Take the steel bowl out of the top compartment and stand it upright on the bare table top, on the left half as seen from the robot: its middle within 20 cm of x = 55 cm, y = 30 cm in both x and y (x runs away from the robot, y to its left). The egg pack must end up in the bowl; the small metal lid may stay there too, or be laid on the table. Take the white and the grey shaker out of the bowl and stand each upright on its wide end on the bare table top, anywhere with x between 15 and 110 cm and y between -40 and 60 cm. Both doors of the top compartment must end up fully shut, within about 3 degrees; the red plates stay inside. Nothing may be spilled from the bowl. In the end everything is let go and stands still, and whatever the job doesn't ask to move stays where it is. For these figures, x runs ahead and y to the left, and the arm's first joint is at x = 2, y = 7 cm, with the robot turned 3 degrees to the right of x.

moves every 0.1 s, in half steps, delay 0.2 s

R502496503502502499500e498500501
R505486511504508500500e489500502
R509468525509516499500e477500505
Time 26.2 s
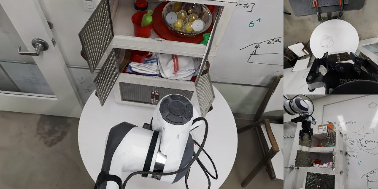C560 R518695317502599515405497532087e489603194

R515444543516526499500e463502509
R523422559522534498500e446502515
R526404571527542497500e433504521
R528390579531548497500e421506528
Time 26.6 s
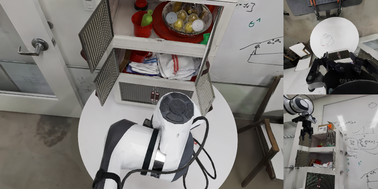C560 R519691321503598519408495539087e486603195

R526380587535554499500e412508536
R523374594536558501500e407512547
R520374600537560503500e405514559
R517380607539560506500e406518573
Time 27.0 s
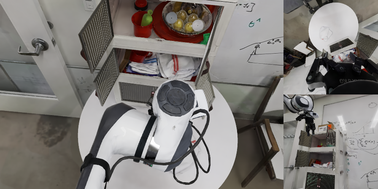C560 R522676333509594533419488558087e477603199

R514390614540560508500e410520587
R513404619540560511500e415524598
R510422626537558514500e424526609
R510440628537556517500e435530619
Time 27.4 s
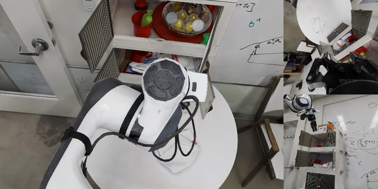C560 R524660347517587546437473573087e465605207

R512458632534554521500e446532626
R516476631532552525500e457536628
R521494631531550528500e470538630
R526510628529548531500e482538629
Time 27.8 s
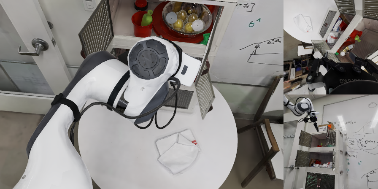C560 R524651368524578558465451580087e456609224

R531522622527546532500e492540623
R535530613526542533500e502540617
R537532604525540532500e509538608
R538534594522536531500e511538597
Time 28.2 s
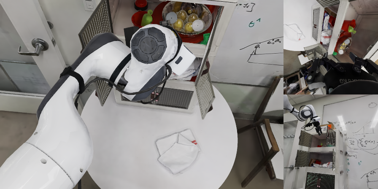C560 R526654386524574563493437577087e454613241

R538532583520532528500e514536586
R535526570517528523500e512532573
R529518557513524518500e511528559
R520508544510518513500e506524543
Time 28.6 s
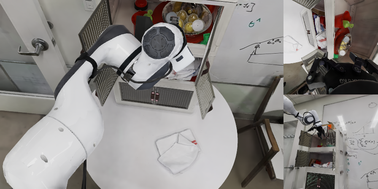C560 R530661398522572566516431570087e457616254

R513498532509512506500e500520531
R510492524506508501500
R507488519506506499500
R509490518506506499500
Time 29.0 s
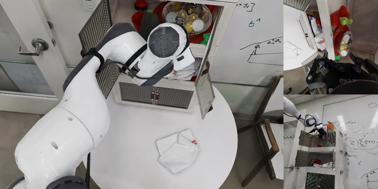C560 R533664402521572566526430567087e459618258

R508490516503506498500
R510492515503506498500
R508494514
R506498510
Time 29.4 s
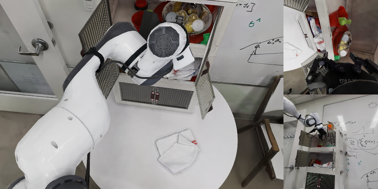C560 R533663403522571567527430566087e458618259

R503498505
hold
hold
hold
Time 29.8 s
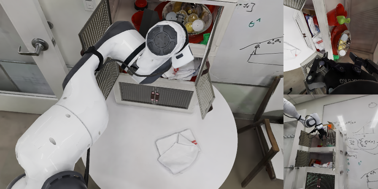C560 R534663404524570567527429565087e458620261

hold
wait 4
R506508513501498502460
R510518527499498503460
R514528541499498503460
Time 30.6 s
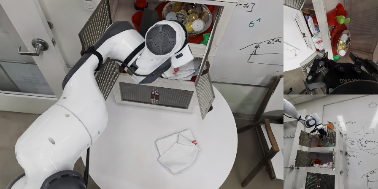C560 R534663404524570567527429564086e458620261

R517534550499498503462
R518536555501498502472
R518536555500498500482
R516534552501498497491
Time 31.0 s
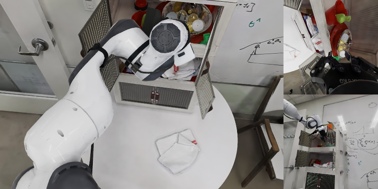C560 R535666408523571567529429564056e460621265

R512532549
R508528542
R504518533500496496500
R504514528500496496500
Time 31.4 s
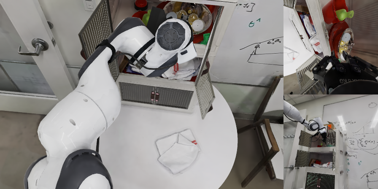C560 R538672415522571567531430564037e464625271

R501510525
R501510525
R501512525
R500514526
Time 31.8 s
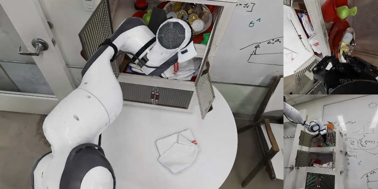C560 R539675417522571567531430564037e465627274

R501514525500496496500
R498508520500496496500
R498504515501496494500
R497500514
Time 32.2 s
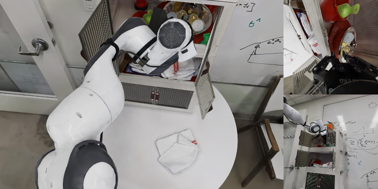C560 R540677419522571567531430564037e465629276

R496498512
R496496512
R496496512
R496498509501496497462
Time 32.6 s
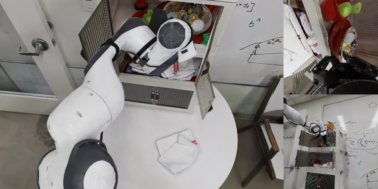C560 R540677420522571567531430564037e465630277

R500500507501498497462
R500500504500500500464
R501500502500500500474
R500500500500500500483
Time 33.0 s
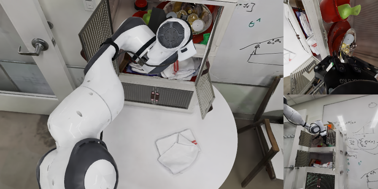C560 R540677421522570567529429565020e465630277

R499498498500500500491
R499494498500500500491
R499494498500500500491
R499494498
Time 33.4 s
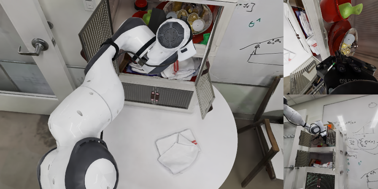C560 R540678422522571567529429565008e466630278

R499494498
R499494498
R499494498
R499494498
R499494498
R499496498
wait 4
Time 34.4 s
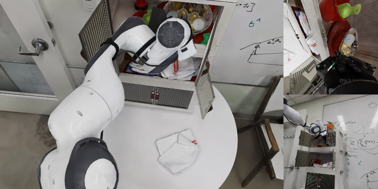C560 R540677422522570568528429564008e466630278

hold
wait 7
R497474480
R495448465
R482428441499496498491
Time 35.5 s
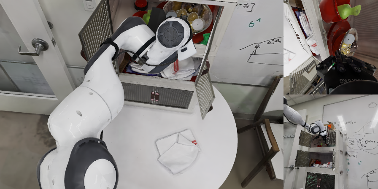C560 R540677421522571567528429565008e465630277

R468420419498492497491
R461440404497482499491
R460466395498472501491
R464490393497466502491
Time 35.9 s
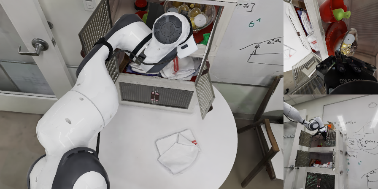C560 R539665415525570567525428565008e462625271

R476506421497472502491
R476514423498468504491
R473514423498464501491
R469512420500460500491
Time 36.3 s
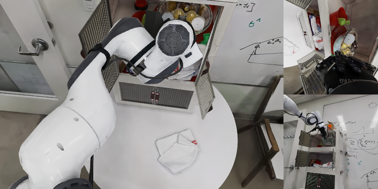C560 R535660402518570569517429568008e461616258

R458512418501456502491
R448516417502452503491
R449518430502456503491
R445518431501454502491
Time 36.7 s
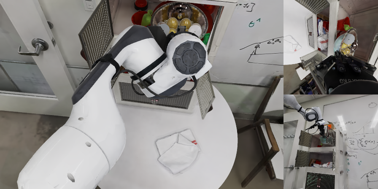C560 R532659389506571570504430571008e466607244

R441516428502454499491
R446512440502460499491
R450518435503458498491
R450528428505454497491
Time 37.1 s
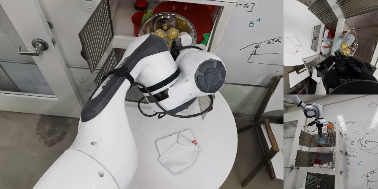C560 R525661378488572569490430571008e469604234

R461526442505464497491
R469542444505464497491
R476558447505460497491
R478558453503462498491
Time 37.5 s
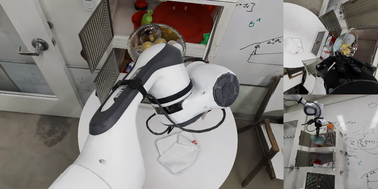C560 R520665369474572565476430568008e469603229

R487568461504464500491
R493576469506464501491
R496586472506462501491
R496572479506468501491
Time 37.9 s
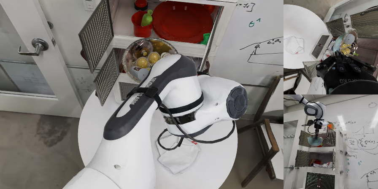C560 R519673361465572560464431563008e472602229

R496574482503468501491
R494578480503468501491
R493588478502466499491
R493574481503472501491
